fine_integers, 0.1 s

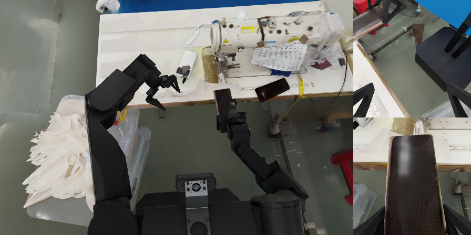R 425 -184 63, 71 4 -71, 6 -100 1, 71. L 493 52 112, -50 -60 -63, -76 65 0, 99. Camera 8 39 1108, 37 -1 -93, -6 -100 -2
42453,-18379,6296,-28868,-915,-11938,7132,49338,5163,11154,9626,-20784,4646,9923

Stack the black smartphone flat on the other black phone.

43167,-20430,6156,-29341,1556,-12162,5259,50307,6176,11610,9874,-20986,4551,9954
